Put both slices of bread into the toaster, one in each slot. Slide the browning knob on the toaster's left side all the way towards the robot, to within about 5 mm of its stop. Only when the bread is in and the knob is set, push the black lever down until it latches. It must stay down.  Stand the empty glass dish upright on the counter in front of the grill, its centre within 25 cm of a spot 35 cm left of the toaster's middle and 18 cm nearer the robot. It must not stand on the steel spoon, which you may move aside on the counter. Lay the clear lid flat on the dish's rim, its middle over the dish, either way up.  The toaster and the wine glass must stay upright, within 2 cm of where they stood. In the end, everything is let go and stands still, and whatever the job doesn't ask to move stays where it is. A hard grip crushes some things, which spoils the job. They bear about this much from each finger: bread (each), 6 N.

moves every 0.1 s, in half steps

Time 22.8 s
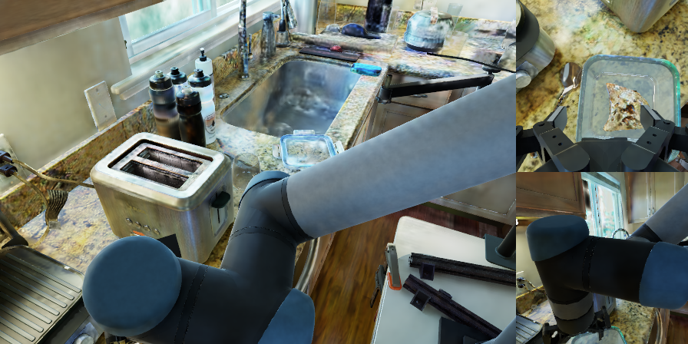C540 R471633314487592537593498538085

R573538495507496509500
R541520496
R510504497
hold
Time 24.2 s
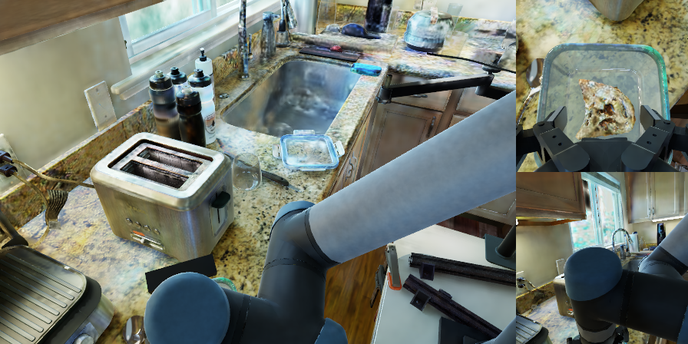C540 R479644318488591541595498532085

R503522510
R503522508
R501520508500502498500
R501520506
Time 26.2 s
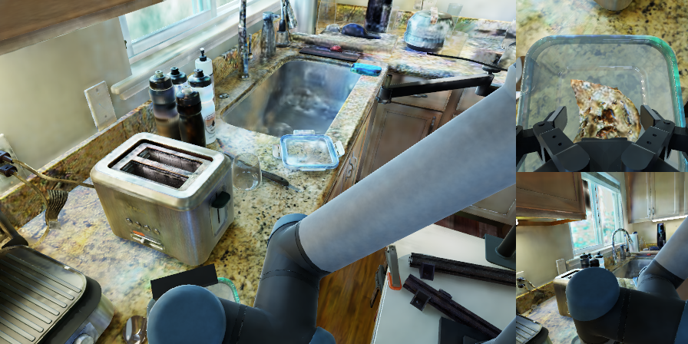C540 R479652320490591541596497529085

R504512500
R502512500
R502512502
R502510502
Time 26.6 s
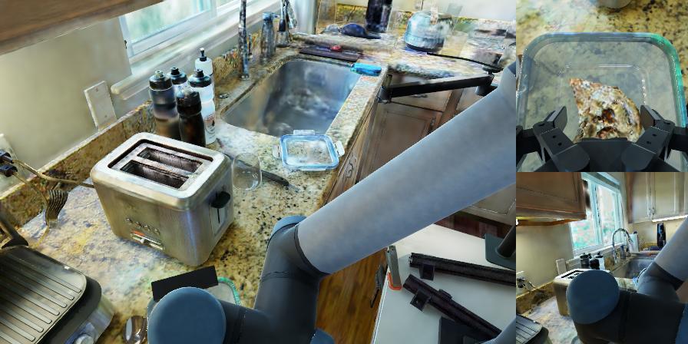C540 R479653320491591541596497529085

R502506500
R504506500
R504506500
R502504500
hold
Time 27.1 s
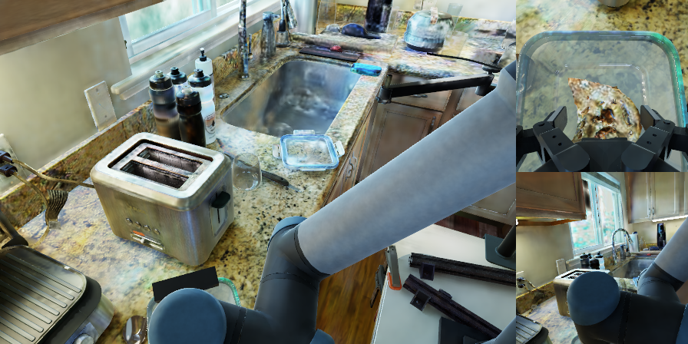C540 R479653320491591541596496529085

hold
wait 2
R500500500500500500489
R500500500500500500489
R500500500500500500489
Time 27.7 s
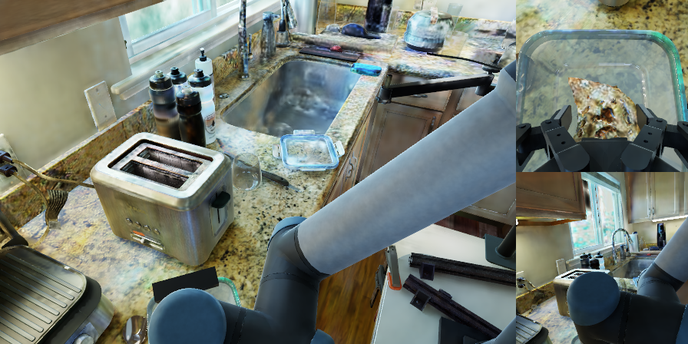C540 R479653320491591541596496529074

hold
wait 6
R500472504
R497442506
R497418510
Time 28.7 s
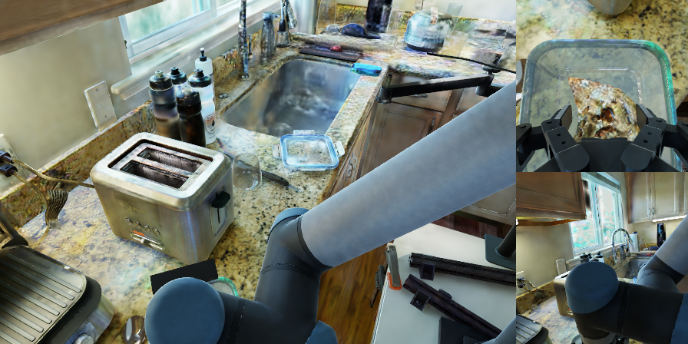C540 R480648321491591541596496529073

R497416512498502502500
R505416529488510503500
R512414543478518504500
R517416556469524505500
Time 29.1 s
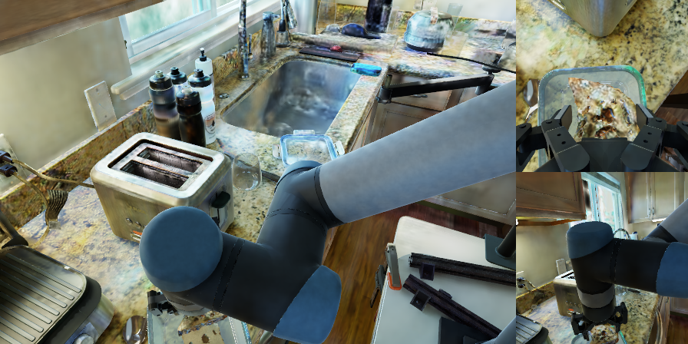C540 R481633326494594533598499522073

R519418558467526505500
R521420560465528505500
R520418562465528505500
R521420560465528505500
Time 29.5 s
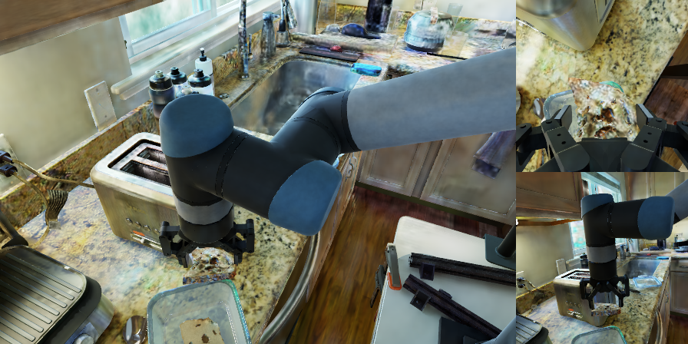C540 R485620337496599512600504504073

R520420562467526507500
R521420560467526507500
R521418560467526505500
R521418560465528505500
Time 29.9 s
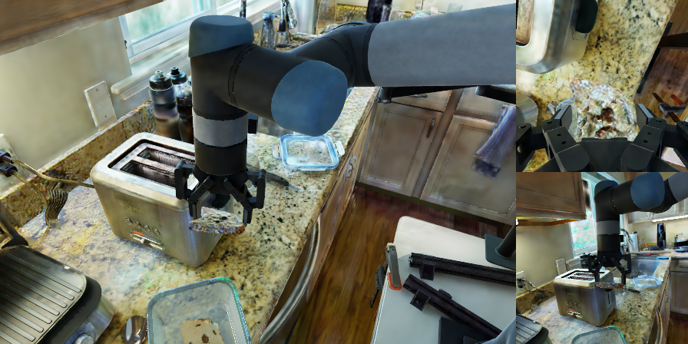C540 R489606348494599491599505486073

R520418562465528505500
R520420562465528505500
R520420562467526505500
R521422560467526505500
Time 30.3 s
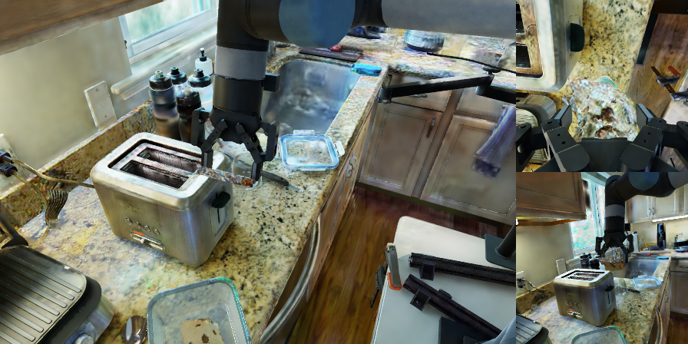C540 R493592359488595471595503468073

R521424560467526505500
R512450539478518504500
R504478518492508503500
hold
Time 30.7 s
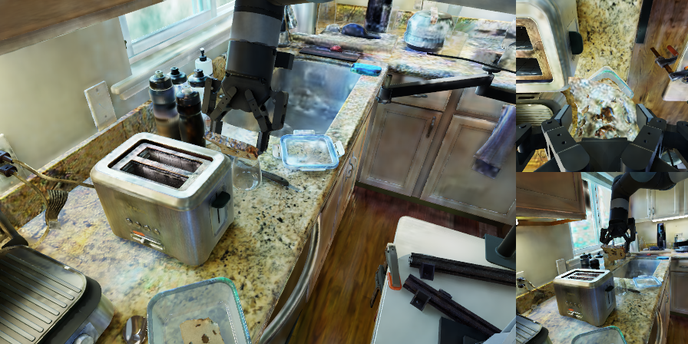C540 R496584365483591461591500459073

hold
hold
hold
R490498503496498502500
R463500511484494505500
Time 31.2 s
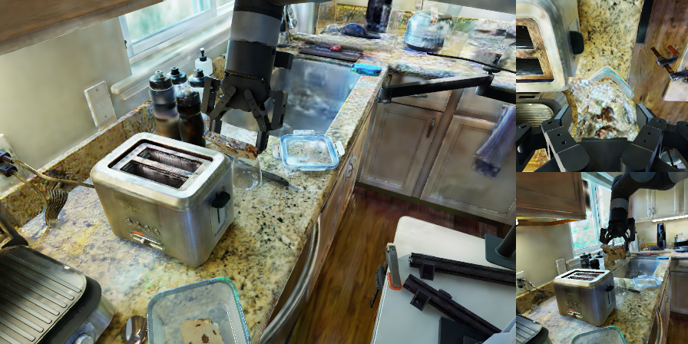C540 R495584365482590461591500459073

R424502523467492511500
R388508536452490518500
R365516548444494523500
R356528557440498525500
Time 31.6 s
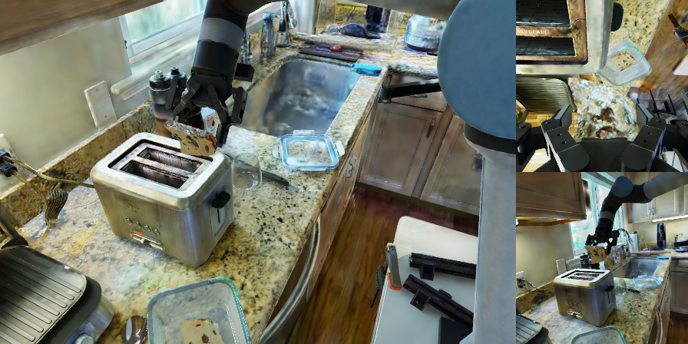C540 R474586372476571434593499464073

R360540561443504525500
R374546561450508524500
R401546553462510519500
R437534534475508510500
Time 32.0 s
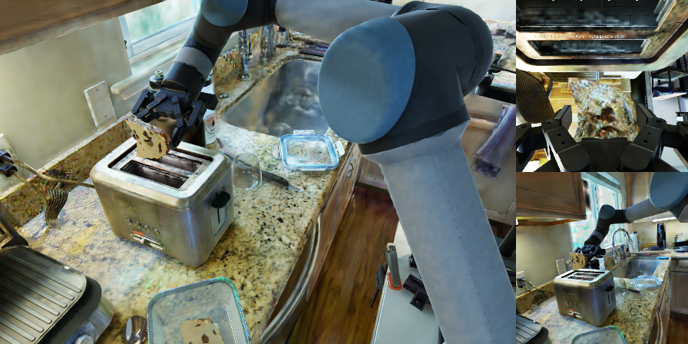C540 R453593382464545418592500460073

R472518516490504503500
R492506503
hold
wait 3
R498512500
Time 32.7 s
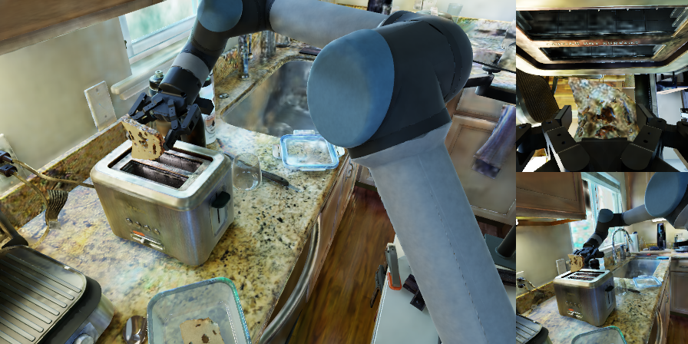C540 R451595384463542417591500459073

R498524500
R496534500502498500500
R496536500
R496536498
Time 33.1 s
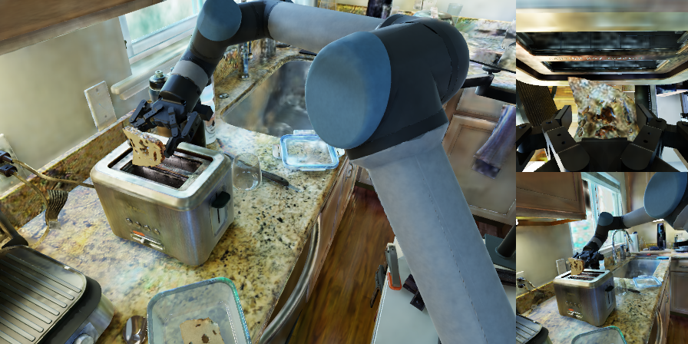C540 R450600384463543418591500459073

R498536498500498498500
R498538498502498498500
R500538498504500498500
R500534498504500498500
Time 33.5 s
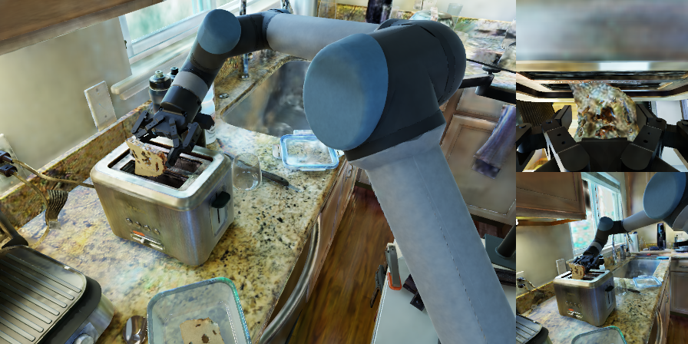C540 R450606384464545418592501460073

R500520496
R500512496511500495500
R500512496519500492500
R500510496527500490500
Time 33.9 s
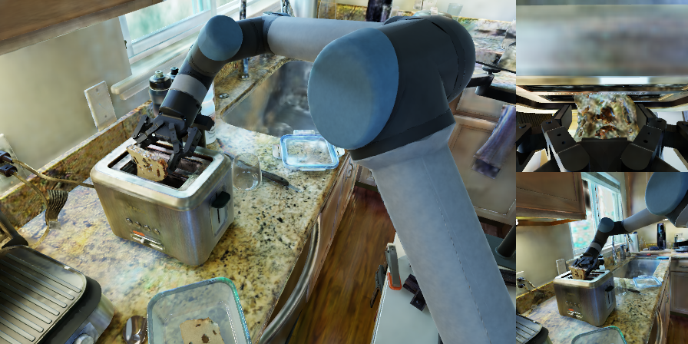C540 R450609384465553422592501460073

R500508496527500492500
R500504496527500492500
R500504496525500490500
R498502496525500490500
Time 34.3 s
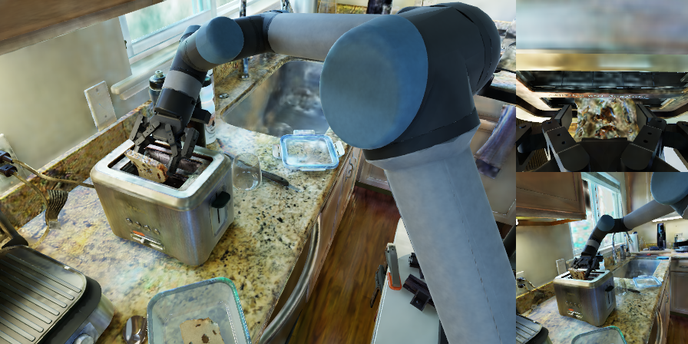C540 R450611384469567432592502460073

R500502496527500492500
R500502496527500492500
R502502496527502492500
R500502498527502492500
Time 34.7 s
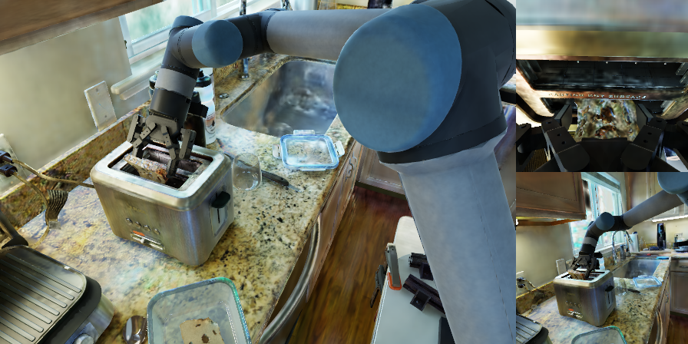C540 R450612384472578445591504460073

R500502498529502495500
R500502498529502495500
R502502498527502494500
R502502498527502494500
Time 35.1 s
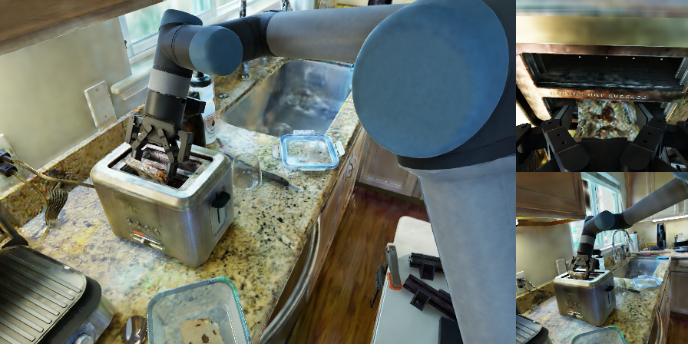C540 R450613384474588460591508460073

R502502498527500494500
R500504498527502494500
R500504498527502492500
R500506498527504490500
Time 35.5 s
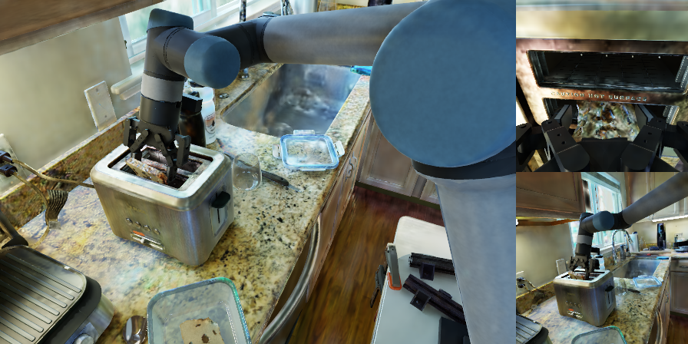C540 R450615384478594476591511460073

R500506498527502490500
R500506498521502494500
R500506496514502495500
R500504496509502495500
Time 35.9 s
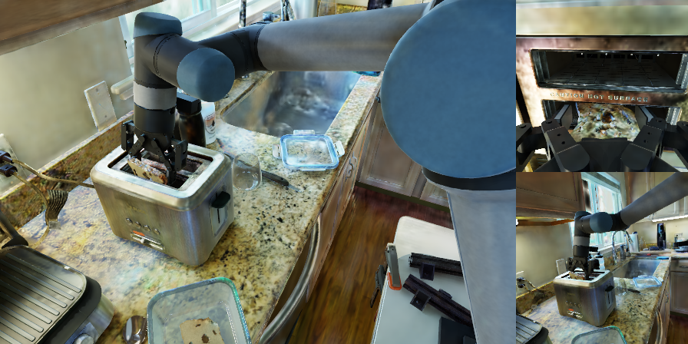C540 R450616384482598488591512460073

R500504496509500495500
R500504498508500497500
R500506498506500499500
R500504498504500498500
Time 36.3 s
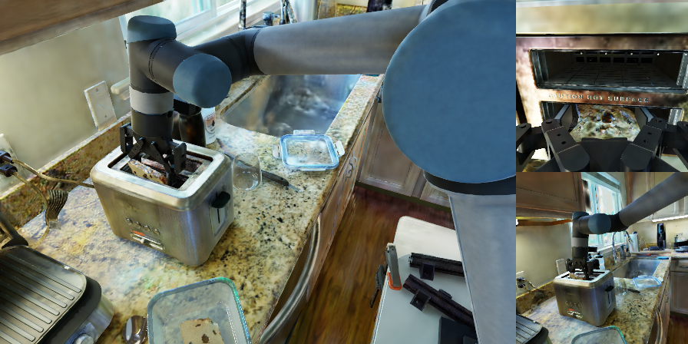C540 R450617385484598492591511460073

R500502496
R500504496504500498500
R500506496
R500506498502500498500
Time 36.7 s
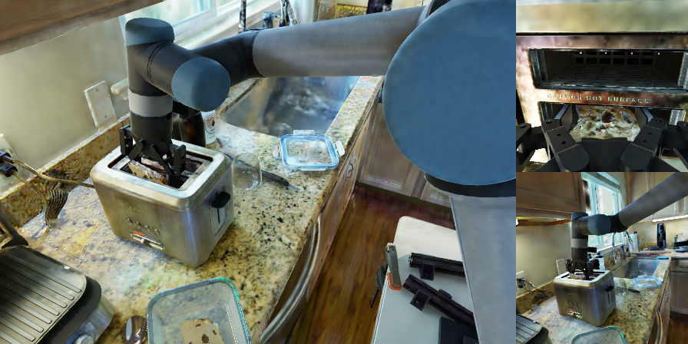C540 R450618385485599494591511460073

R500504498502500498500
R500506498
R500506496502500496500
R500506496
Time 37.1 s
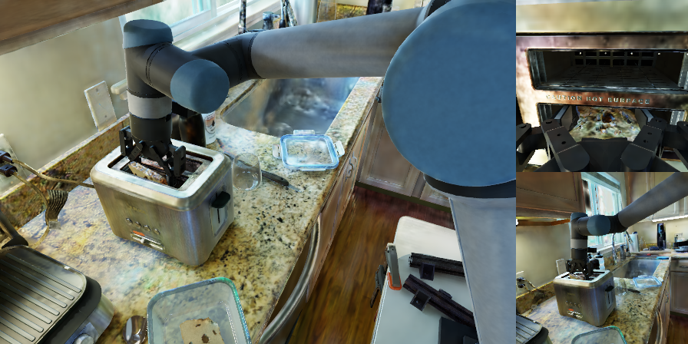C540 R450619385486599495591511460073

R500508498502500496500
R498506498
R500504498
R500504496
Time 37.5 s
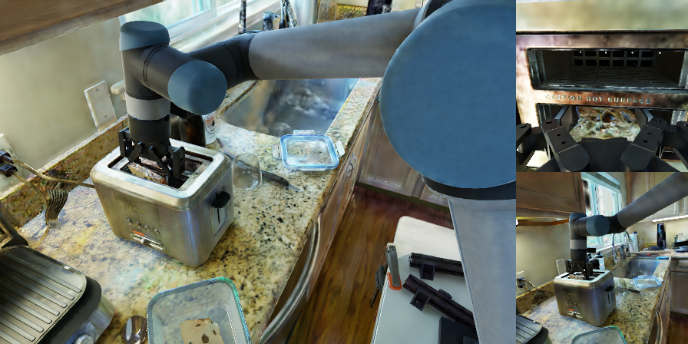C540 R450619384487599496591510460073

R500504498
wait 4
R500500498500500500512
R500500498500500500512
R500500500500500500511
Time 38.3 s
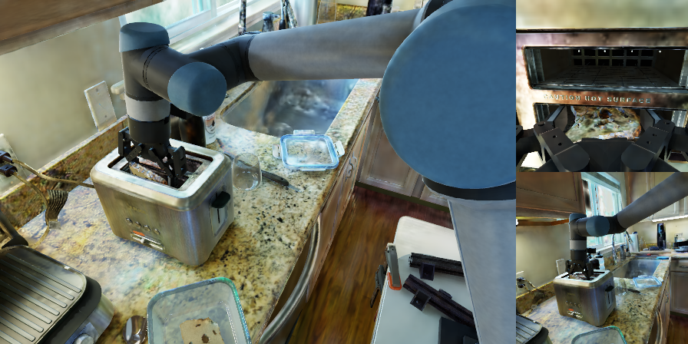C540 R450620384487599496591510460085

hold
hold
hold
hold
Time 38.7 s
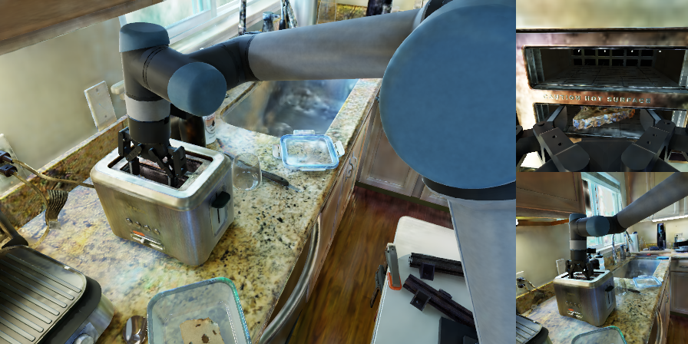C540 R450620384487599496591510460085

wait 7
R502468500503502508500
R504438500507502515500
R514414479515504509500
R522414460522504500500
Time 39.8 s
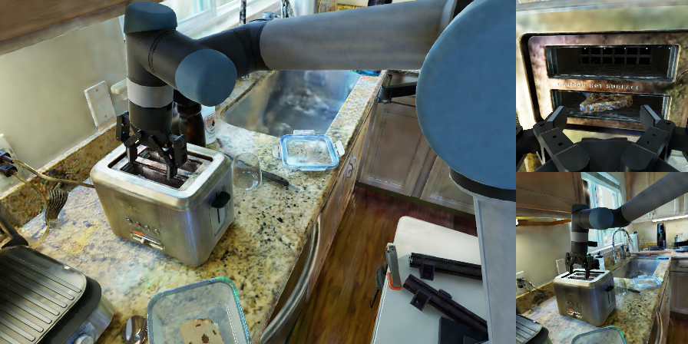C540 R451609382482598502590517460085

R534416433529506491493
R539416421534506485493
R542416411536508481490
R542416411536508481500
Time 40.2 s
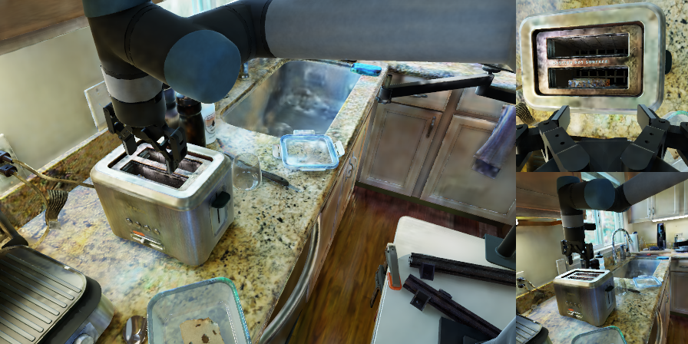C540 R458594369492597524590517460076

R527448442523504490500
R512480475508500497500
hold
hold
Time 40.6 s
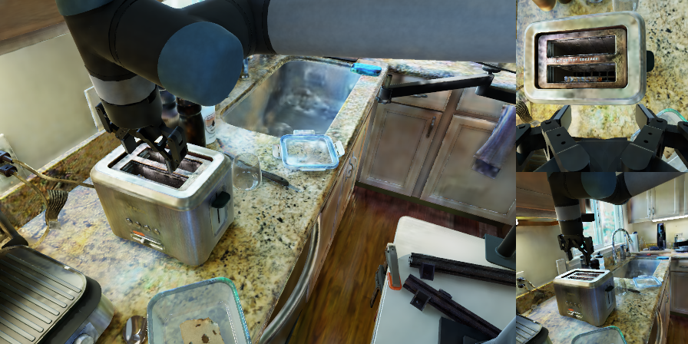C540 R460589364495595530590517460075

hold
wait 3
R501512488502496498500
R500546460505484494500
R501592418507468491500
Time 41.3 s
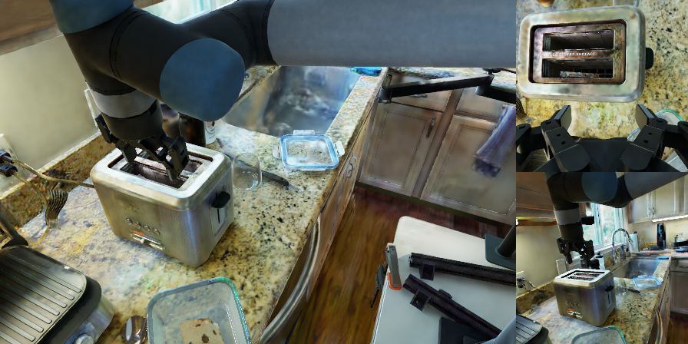C540 R460595359495595531593516466075

R513632381511452487500
R533654354513442485500
R556658344516436483500
R574648346516438483500
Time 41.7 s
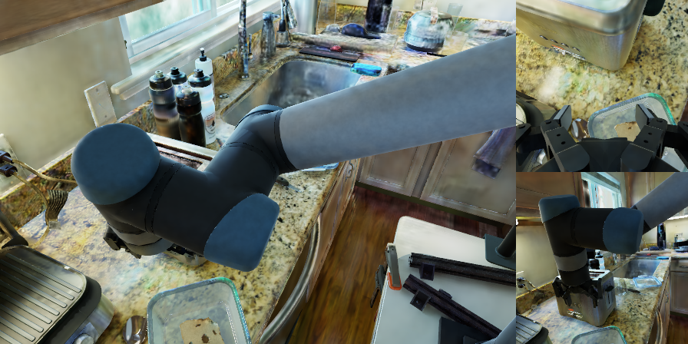C540 R468622334492593537600508502075

R585626365513444485500
R580594395511454489500
R556558435507470493500
R525524470504486496500
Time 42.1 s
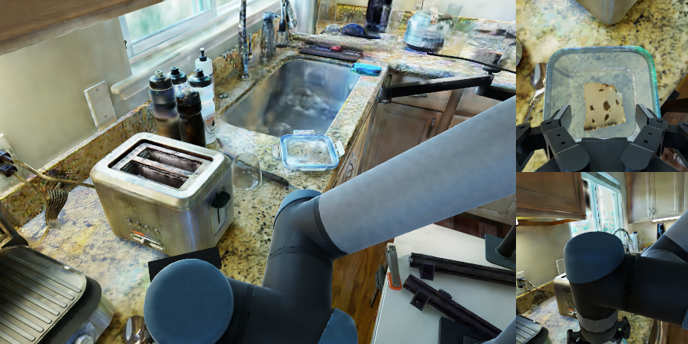C540 R480639316488591540596500528075

R505504492
hold
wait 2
R496510504
R495522510502502498500
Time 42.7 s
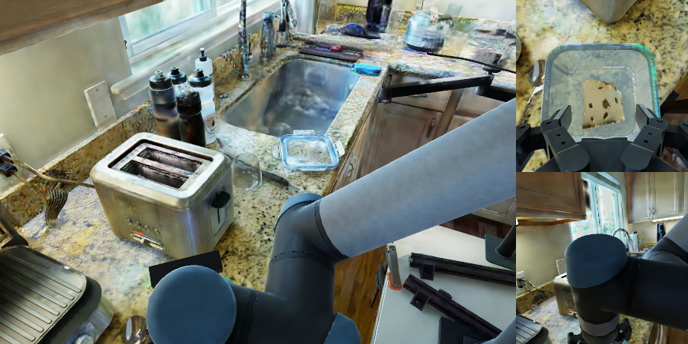C540 R481639316488591540596500529075

R495530512502504498500
R497530512
R497528512500504498500
R497526512
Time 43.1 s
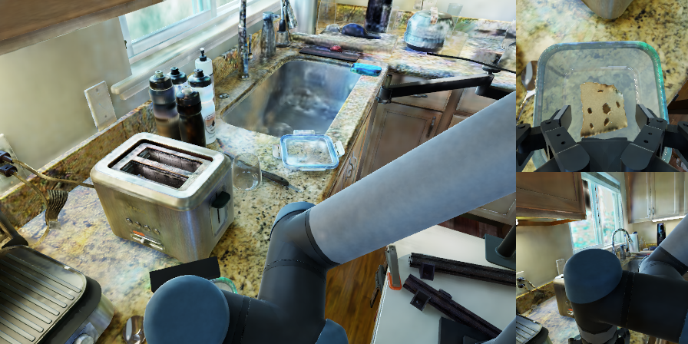C540 R480645318490590541596498527075

R497524512500504496500
R497522510
R497516508
R497514506
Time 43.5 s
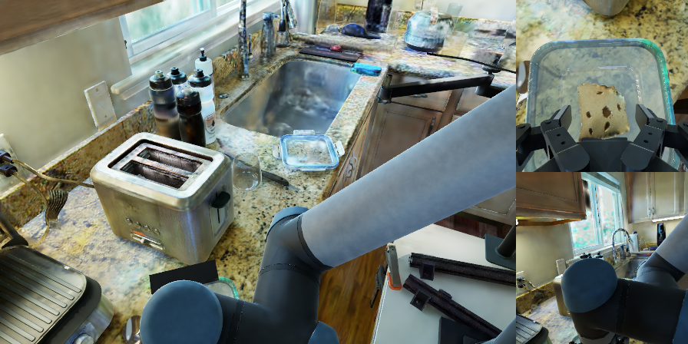C540 R480648319492590542597497526075

R499514506
R499516506
R500516504
R500516504500502498500
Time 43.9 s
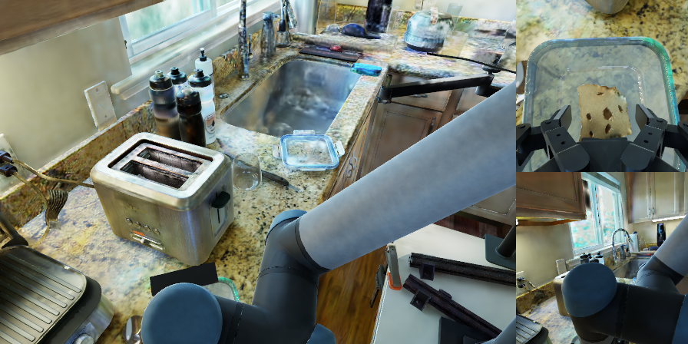C540 R479650320492590542597497526075

R502516504
R502514504
R500512502
R500512502
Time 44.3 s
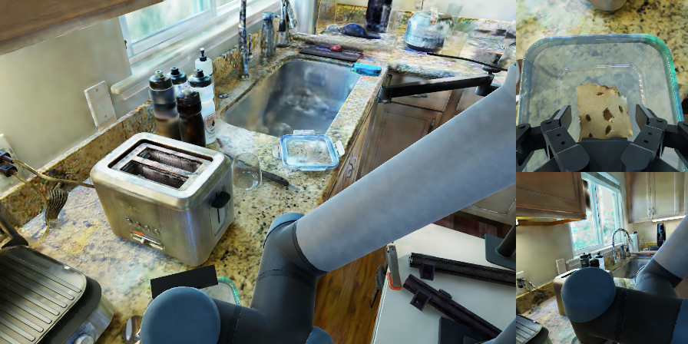C540 R479651320492590542597496525075

R500512502
R502512502
R502512502
R502510502
